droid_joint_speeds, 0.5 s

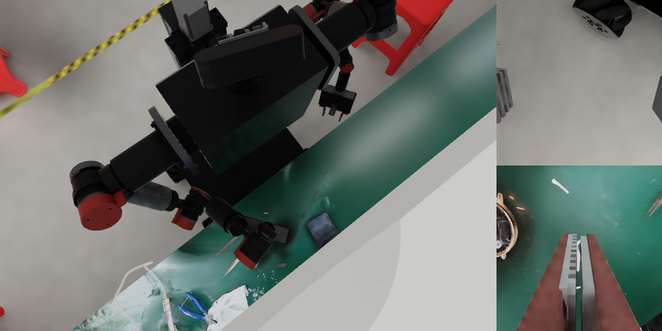R joints 120 -111 -106 -97 -13 131 67, 316 -126 50, 0 0 -100, -78 -63 0, 2. L joints -44 -80 84 -72 110 -21 -60, 106 442 -321, 30 -17 -94, -84 -52 -17, 70. Torso joints 532. Base. Head -18 52. Camera 275 -150 1104, -14 10 -98, 58 81 0

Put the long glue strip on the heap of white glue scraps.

[0.59, 0.59, 0.05, 0.71, 0.70, -0.26, -0.73, 1.00, 0.00, 0.00, 0.00, 0.00, 0.00, 0.00, 0.00, 0.00, 0.000, 0.000, 0.000, 0.000, 0.00, 0.00]
